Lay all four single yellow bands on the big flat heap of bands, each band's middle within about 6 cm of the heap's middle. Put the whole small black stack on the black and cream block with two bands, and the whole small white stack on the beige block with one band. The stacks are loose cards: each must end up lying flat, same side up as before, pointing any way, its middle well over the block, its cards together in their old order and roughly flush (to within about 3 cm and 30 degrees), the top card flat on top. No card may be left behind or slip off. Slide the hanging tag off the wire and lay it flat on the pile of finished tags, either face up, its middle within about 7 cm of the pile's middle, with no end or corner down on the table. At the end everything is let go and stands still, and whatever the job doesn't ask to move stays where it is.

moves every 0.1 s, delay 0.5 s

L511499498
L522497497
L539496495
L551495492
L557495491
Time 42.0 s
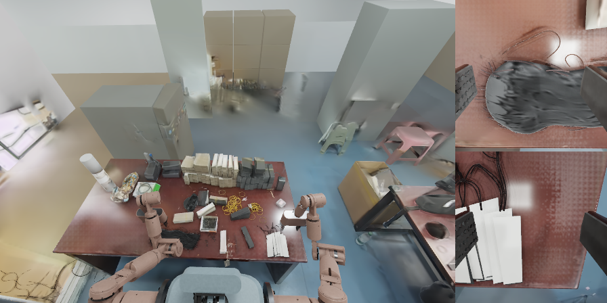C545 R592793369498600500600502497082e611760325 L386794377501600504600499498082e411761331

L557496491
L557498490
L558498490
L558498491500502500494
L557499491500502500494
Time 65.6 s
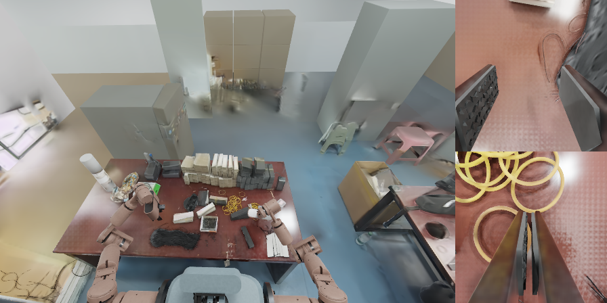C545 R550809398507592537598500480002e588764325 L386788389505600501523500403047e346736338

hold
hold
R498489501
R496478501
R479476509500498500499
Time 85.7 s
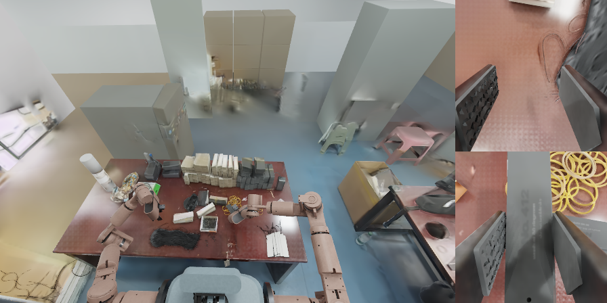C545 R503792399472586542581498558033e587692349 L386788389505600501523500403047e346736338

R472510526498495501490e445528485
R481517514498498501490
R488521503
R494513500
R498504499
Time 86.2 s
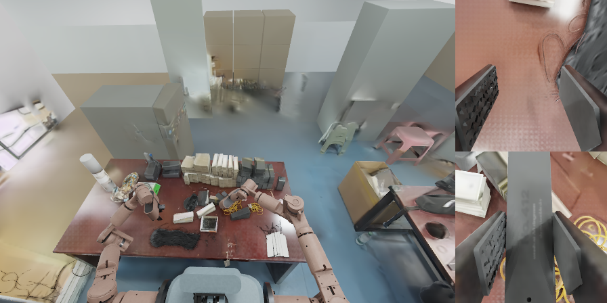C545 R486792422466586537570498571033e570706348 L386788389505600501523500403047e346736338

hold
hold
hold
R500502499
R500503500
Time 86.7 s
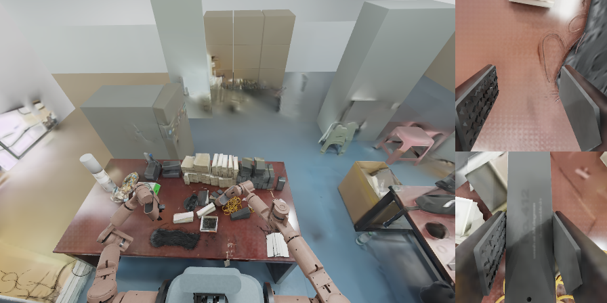C545 R481799426465587535569499572033e554714344 L386788389505600501523500403047e346736338

R500502500
R500502500
R500502500
R500503500
R500502500
R500502500
R500502500
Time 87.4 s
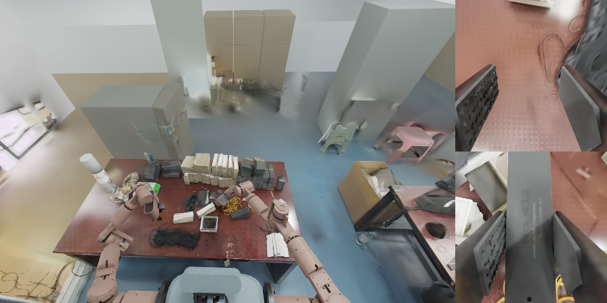C545 R481799426465587535569499572033e554714344 L386788389505600501523500403047e346736338

R500503499e503506501
R500503500e503506501
R499502500
R500502500
R500502499
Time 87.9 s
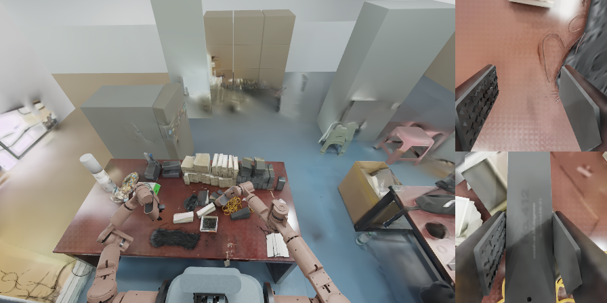C545 R481800426465587535569499572033e554715343 L386788389505600501523500403047e346736338

R501503499
R500500500
R500500500
hold
hold
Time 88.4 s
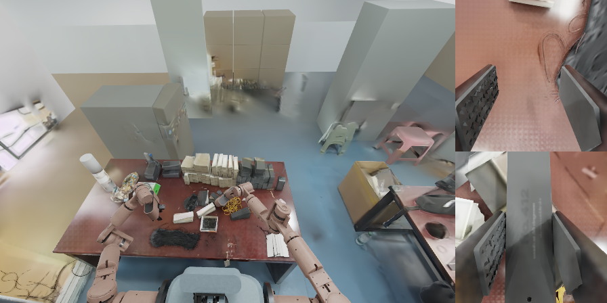C545 R480801426464587535569500573033e553716343 L386788389505600501523500403047e346736338

R501500500500500500515
R500500500500500500515
R499485499500500500508
R500469500
R501477502
R502493502
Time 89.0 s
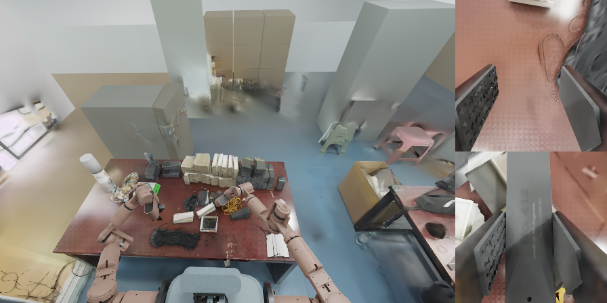C545 R480801426464586535569500573036e553716343 L386788389505600501523500403047e346736338

hold
hold
hold
R507491493
R514484485
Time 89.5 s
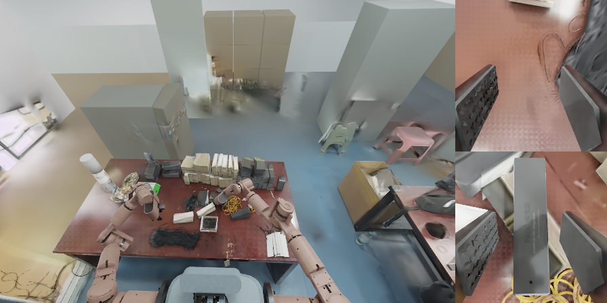C545 R480793425464587535569499573048e558712345 L386788389505600501523500403047e346736338

R526484472496503496500
R533485461491508492500
R533488454488510489500
R531491449487512488500
R528494447486512488500e499494500
R526495446485512489500e496501499
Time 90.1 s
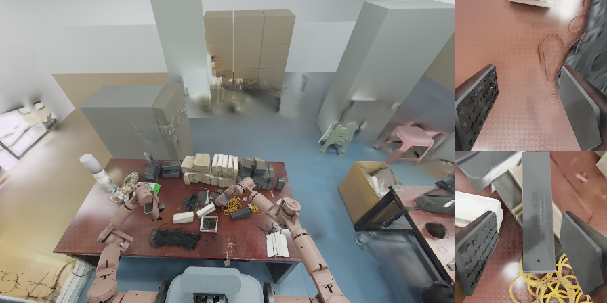C545 R483790419465588533570501571048e565711347 L386788389505600501523500403047e346736338

R520500442484514489500
R516503441483513489500
R507507439480512491500
R501511439478512493500
R494516440478512494500e476530491
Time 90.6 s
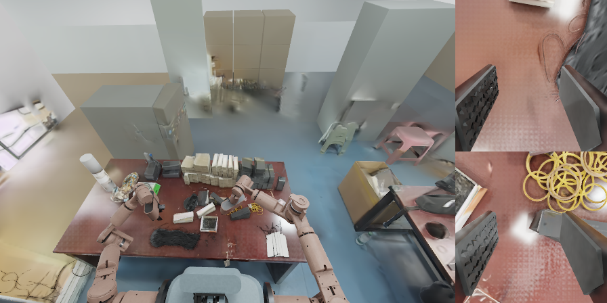C545 R500785393489598515585502552048e571703349 L386788389505600501523500403047e346736338

R488518440478512494500e474535488
R485520441478512494505
R485520444479512495505
R487520455486508497500
R490521465492504498500
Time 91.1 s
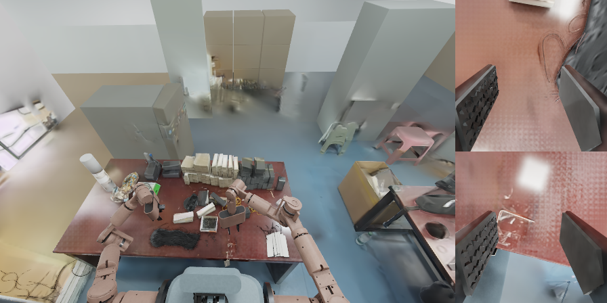C545 R504790358505597475597502526048e562710346 L386788389505600501523500403047e346736338

R492520474496501499500
R493519479
R496511489
R499503497e500508497
Re500506498
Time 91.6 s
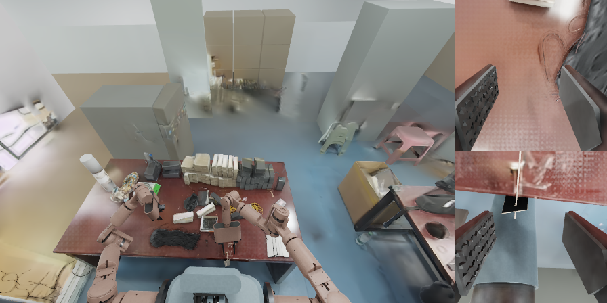C545 R497799335505585448600500508052e552723341 L386788389505600501523500403047e346736338

hold
hold
hold
hold
hold
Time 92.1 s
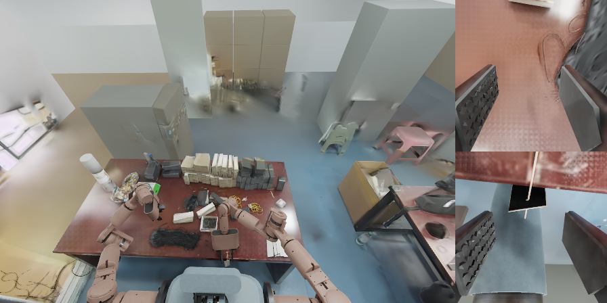C545 R494805328505584446600499508052e551730339 L386788389505600501523500403047e346736338

R500507497
R501515494
R501518496
R500519499
R500511499500501500495
R500502499500500500495
R500500500500500500493
R500500500500500500493
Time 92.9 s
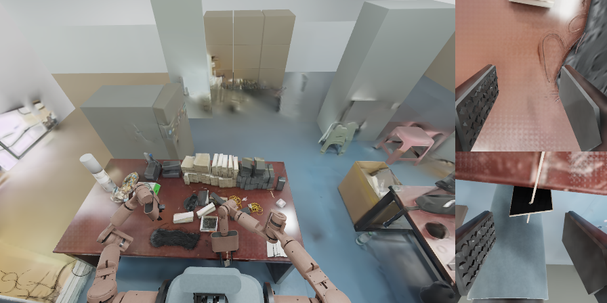C545 R494809326505584446600500508052e551732338 L386788389505600501523500403047e346736338

R500500500500500500493
R500500500500500500493
R500500500500500500493
R500500500500500500493
R500500500500500500493
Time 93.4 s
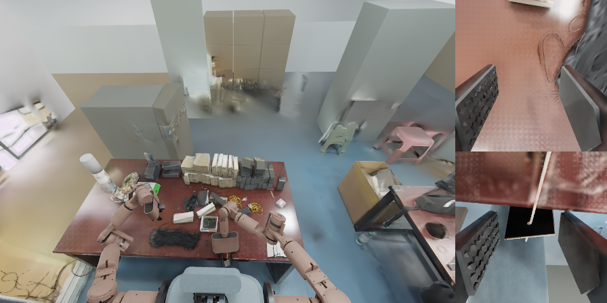C545 R494812326504584446600500508044e551733337 L386788389505600501523500403047e346736338

R500500500500500500493
R500500500500500500493
R500500500500500500493
R500500500500500500495
R500500500500500500495
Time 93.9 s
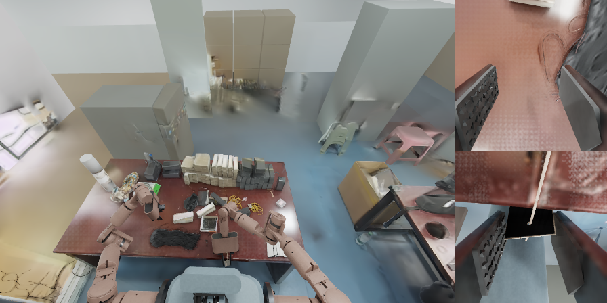C545 R494812326504584446600500508032e551733337 L386788389505600501523500403047e346736338

R500500500500500500506
hold
hold
hold
R500500493
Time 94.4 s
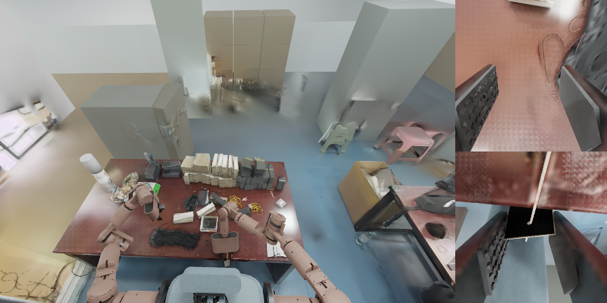C545 R494812326504584446600500508031e551734337 L386788389505600501523500403047e346736338

R500500486
R500501483
R500501483
R500500484
R500500485
R500501491
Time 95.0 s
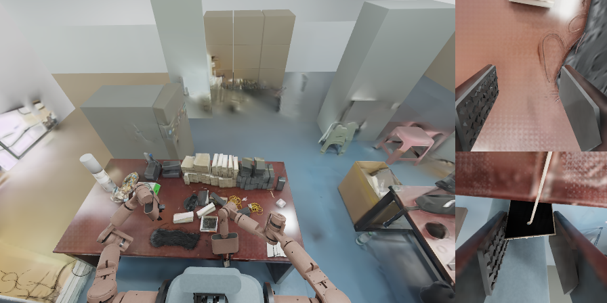C545 R494812323505584446600500508031e552735337 L386788389505600501523500403047e346736338

R500501497e500506497
hold
hold
hold
hold
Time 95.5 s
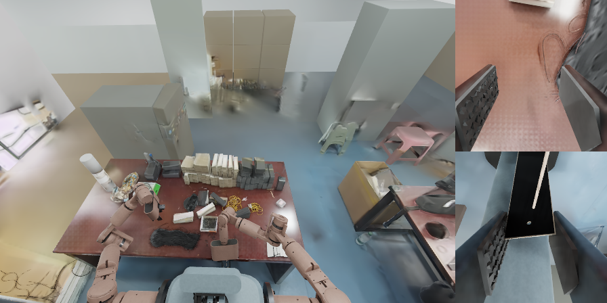C545 R494812316505584446600500508031e555739337 L386788389505600501523500403047e346736338

R503488501
R505476501
R508461501502500500500
R510450501503501500500
R512445503503500501500
R514443505503500501500
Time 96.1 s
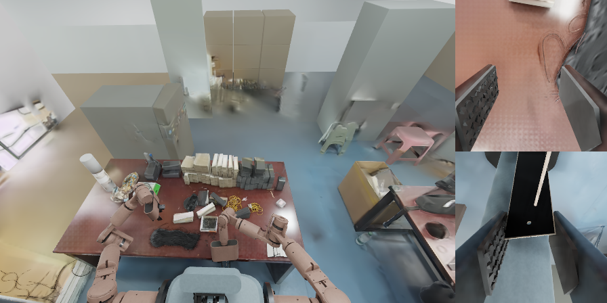C545 R494812316505584446600500508031e555739337 L386788389505600501523500403047e346736338

R524454518506497502500e517481512
R534465529509493503500e524481513
R539482538511491503500
R541495544512490503500
R543500546512491503500
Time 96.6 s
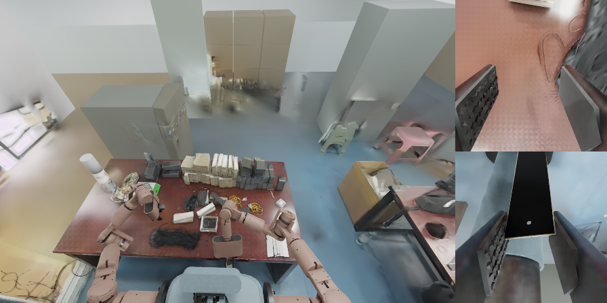C545 R500785316504586449600499506031e563731342 L386788389505600501523500403047e346736338

R543500546512491503500
R545501545512491503500
R545502543512491503500
R549506536513490504500e553502494
R550509529514489505500e559507488
